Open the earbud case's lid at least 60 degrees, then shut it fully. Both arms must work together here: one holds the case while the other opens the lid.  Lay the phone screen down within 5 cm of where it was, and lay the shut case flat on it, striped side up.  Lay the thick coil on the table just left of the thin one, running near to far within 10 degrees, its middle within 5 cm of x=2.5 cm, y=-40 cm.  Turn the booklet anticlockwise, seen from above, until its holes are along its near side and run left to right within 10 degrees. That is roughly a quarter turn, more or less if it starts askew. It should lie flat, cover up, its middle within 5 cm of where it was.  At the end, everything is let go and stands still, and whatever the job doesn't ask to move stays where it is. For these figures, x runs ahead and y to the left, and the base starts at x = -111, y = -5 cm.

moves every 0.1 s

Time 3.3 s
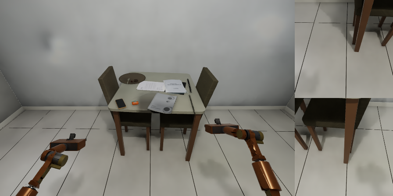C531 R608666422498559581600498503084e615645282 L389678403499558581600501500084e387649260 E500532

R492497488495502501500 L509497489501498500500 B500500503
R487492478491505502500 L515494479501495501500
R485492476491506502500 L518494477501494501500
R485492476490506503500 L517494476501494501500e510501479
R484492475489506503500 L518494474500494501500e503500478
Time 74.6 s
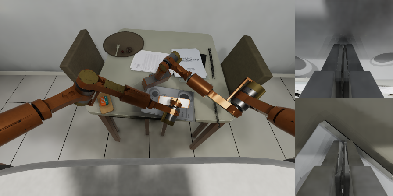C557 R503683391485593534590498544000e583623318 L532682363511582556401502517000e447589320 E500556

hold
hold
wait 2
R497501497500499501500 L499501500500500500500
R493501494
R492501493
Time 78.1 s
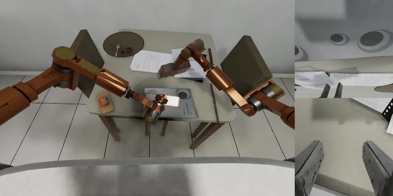C557 R529671401488592538595500530030e599623319 L514667355510585552401501516083e430579334 E500556

R520499508501503500500e507503496 L486494495
R520500508500503500500e505503496 L486494494499500501500
R529499512501504500500 L479492491
R533499514501505500500 L476491490499500501500e478503507
R520500508500503500500 L486494494e486504503
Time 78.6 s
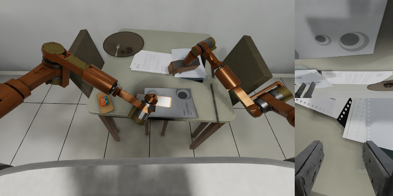C557 R544670408492591540598499522030e606624318 L503661350508585551401500516083e420578338 E500556

R520499508500503500500 L486495494
R529499512501504500500 L479492490499500500500
R533499513501505500500 L476491490
R520499507500503500500 L486495495
R520499508501503500500 L485494494499500500500
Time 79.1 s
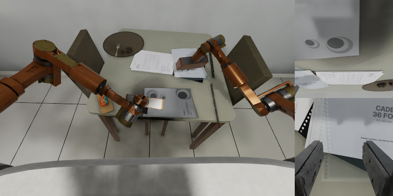C557 R556670413494591542599500516030e612622319 L494658345508586550401500517083e413577340 E500556

R529499512501504500500 L479491491498500501500
R532499513500505500500 L476491489
R520499508500503499500 L486495494
R520499508501503500500 L497499500
R528499512501504500500 Le497506498
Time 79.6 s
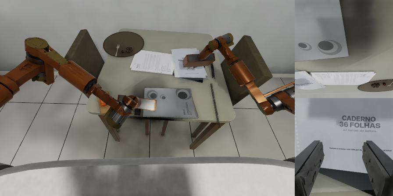C557 R569669419497590543600500509030e617621319 L487655341507587549401499516083e407576341 E500556

R532498514501505500500 Le497507498
R520499508
R521499508500503500500
R528499511500504500500
R534499513501505500500e507497500
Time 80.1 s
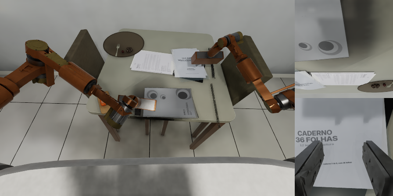C557 R584669425500590544600500501030e623619320 L487656341508587548401500516083e407578341 E500556

R520499508e503500499
R520499508501503500500
R528499512501504500500
R532500513501505500500 Le497506498
R520499508 Le497507498
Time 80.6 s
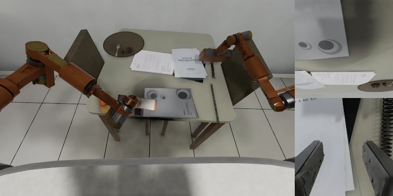C557 R597669430503589545600500493030e626617321 L487655342508587549401500516083e407579340 E500556

R520501508500503500500
R525503510500503500500
R522503508500503500500
R516506506
R513509505501502500500
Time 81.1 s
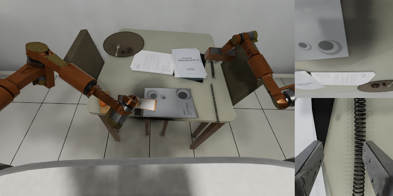C557 R607671435506589545599499489030e628615322 L487655341508587549401500516083e406580340 E500556

R511509504
R506506502
R502506501
R501508501 Le497507498
R501507500 Le497507498
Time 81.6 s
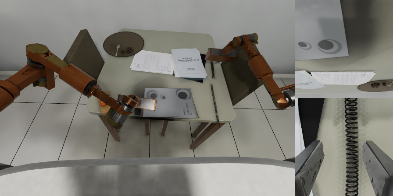C557 R610674436506589546599500487030e628615322 L487655342508587549401500516083e406581340 E500556

R501506500
R500505500
R500505500
R500505500
R501505500
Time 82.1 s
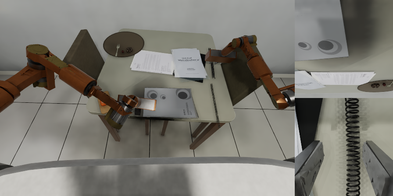C557 R610676437506588546599500487030e628615322 L487655342508587549401500516083e406581340 E500556

R500503500
hold
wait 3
R502502499500500498500
R503504499499500497500
R503504499499500497500
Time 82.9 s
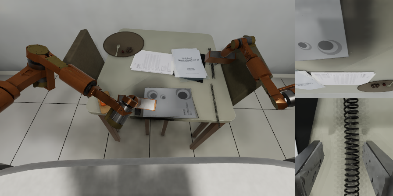C557 R611679436508589545599498488030e627616322 L487655342508587549401500516083e406582340 E500556

R504504499500500496500
R503504499500499496500
R503504499499499497500
R502504500
R502505500500500498500
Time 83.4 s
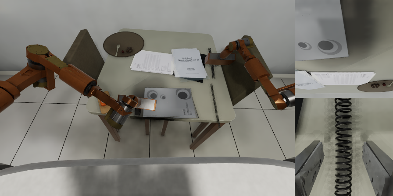C557 R612681435512589545599492488030e627616322 L487655342508587549401500516083e406582340 E500556

R501504500
R500504500
R500505500
R500505500
R500505499
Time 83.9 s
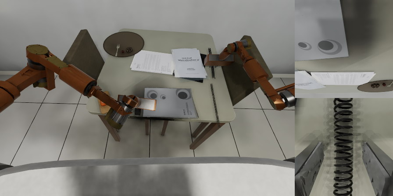C557 R613683435513588545599491488030e626616322 L487655342508587549401500516083e406582340 E500556

R500504500
R500504500
R500500500
R500500500
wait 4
R500500500500500500495
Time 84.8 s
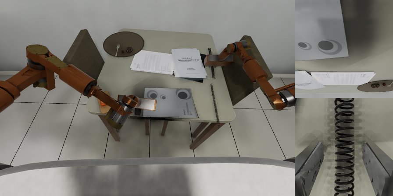C557 R612684436513588545599491488029e626616322 L487655342508587549401500516083e406582340 E500556

R500500500500500500495
R500500500500500500493
R500500500500500500493
R500500500500500500493
R500500500500500500493
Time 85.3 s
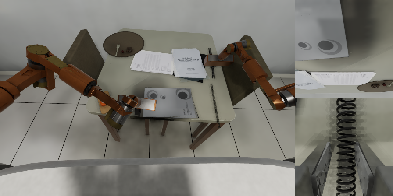C557 R612684436513588545599491488017e626616322 L487655342508587549401500516083e406582340 E500556

R500500500500500500493
R500500500500500500494
R500500500500500500495
R500500500500500500495
R500500500500500500495
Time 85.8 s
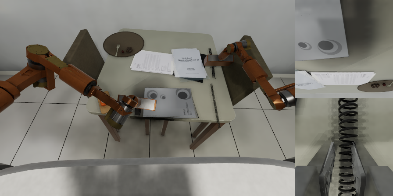C557 R612684436513588545599491488012e626616322 L487655342508587549401500516083e406582340 E500556

R500493500500500500507
R500485500
R499483500
R501483500
R500482500
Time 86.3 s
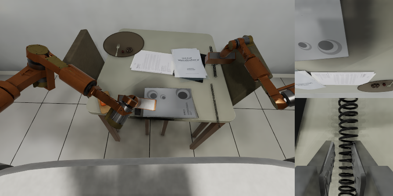C557 R612678435514588545599490489012e627615322 L487655342508587549401500516083e406582340 E500556

R500482501
R500490501
R500497500
hold
hold
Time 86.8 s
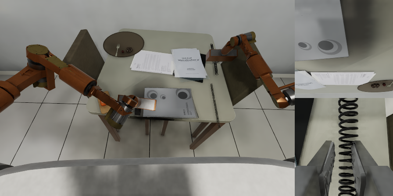C557 R612674435514588545599490489012e628615322 L487655342508587549401500516083e406582340 E500556

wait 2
R495500486
R491500472
R492500474
R492502472500499500500
R490501468
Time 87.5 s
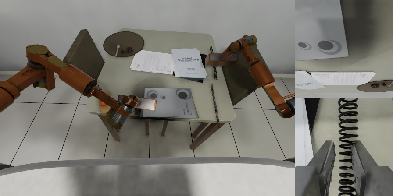C557 R607672423513588546599491490012e633621314 L487655342508587549401500516083e406582340 E500556

R491500474
R493501474499499500500
R490501469
R492501473
R492501472500499500500
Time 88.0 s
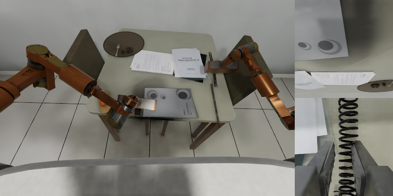C557 R603672408512588545599491491012e637626304 L487655342508587549401500516083e406582340 E500556

R490500468
R491501473500499500500
R492501474e500511481
R490501469500499500500e499512478
R491501473
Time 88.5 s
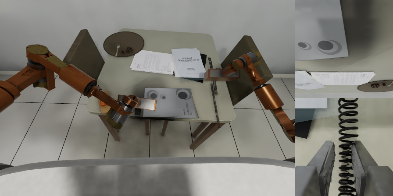C557 R599672392511588546599491493012e639631294 L487655342508587549401500516083e406582340 E500556

R492501473
R489501468500499500500
R491501472
R492501473
R490500469500499500500
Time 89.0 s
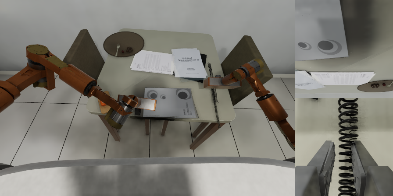C557 R594672377510588546599492493012e640634285 L487655342508587549401500516083e406582340 E500556

R491501472
R491501473
R490501469499499500500
R491501473
R492500473e495507481
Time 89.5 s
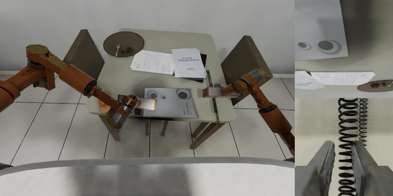C557 R590671363510588546600492495012e641637276 L487655342508587549401500516083e406582340 E500556

R490500469500499500500e495508477
R490501473
R491503474
R491505471
R494503482
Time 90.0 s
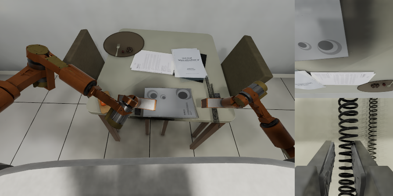C557 R585673348509589546600492496012e639640266 L487655342508587549401500516083e406582340 E500556

R496507487500499500500
R496511486
R497507491
R499509497
R500512499
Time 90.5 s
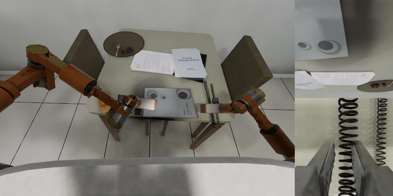C557 R584677344509588546600492496012e640641262 L487655342508587549401500516083e406582340 E500556

R500512498
R500507499
R500506500
R500506500e496502493
R500506499e496502493
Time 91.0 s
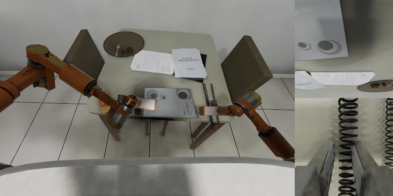C557 R584681343509588546600492497012e640641259 L487655342508587549401500516083e406582340 E500556

R499506498
R500505499
R500505500
R500505500
R500503500
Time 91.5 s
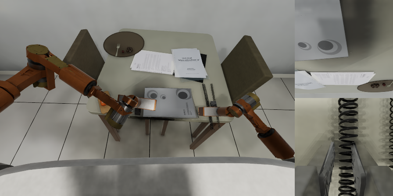C557 R584683344509588546600492496012e639641258 L487655342508587549401500516083e406582340 E500556

hold
hold
hold
R500500500500500500514
R500500500500500500514
hold
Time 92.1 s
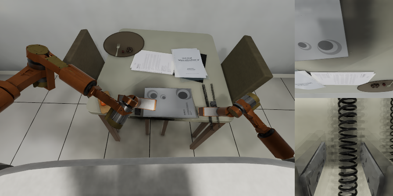C557 R584683344509588546600492496026e639641258 L487655342508587549401500516083e406582340 E500556

hold
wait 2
R501489500
R501477501
R502470505500500500540
R504468508500500500540
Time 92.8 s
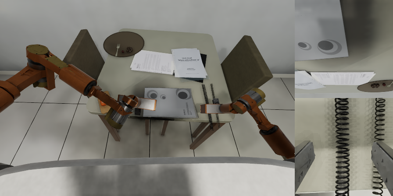C557 R585675344510589545600491496056e639641262 L487655342508587549401500516083e406582340 E500556

R507463513501499500539
R510461516500500500518
R511459519e495495532
R511457520e494493534
R506476512
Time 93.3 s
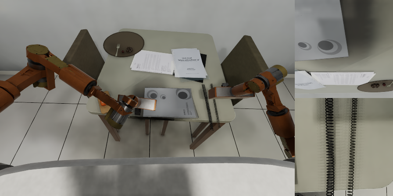C557 R590654353510588546600491496084e637638277 L487655342508587549401500516083e406582340 E500556

R501493504
hold
hold
hold
hold
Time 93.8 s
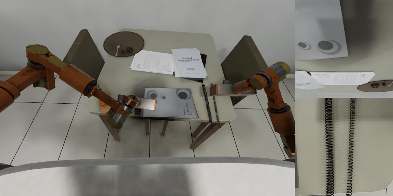C557 R590653354510588546600492495084e637638279 L487655342508587549401500516083e406582340 E500556

hold
hold
hold
hold
hold
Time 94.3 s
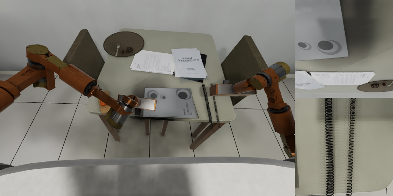C557 R590653354510588546600492495084e637638279 L487655342508587549401500516083e406582340 E500556

hold
hold
hold
hold
hold
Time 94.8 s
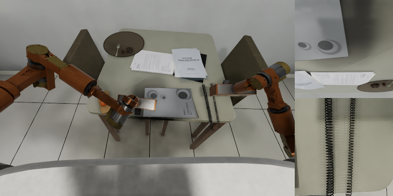C557 R590653354510588546600491495084e637638279 L487655342508587549401500516083e406582340 E500556

done
